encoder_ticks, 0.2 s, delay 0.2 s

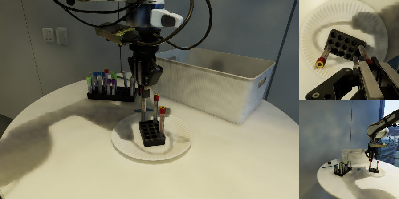R joints -4 -23 -14 -138 -7 117 19, 403 -150 124, 1 0 -100, 56 83 0, 15. Camera -57 -355 346, 83 34 -44, 39 -92 3
1999,1785,1883,479,1966,3378,2265,15

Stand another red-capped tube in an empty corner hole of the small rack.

1999,1792,1883,475,1968,3386,2267,0
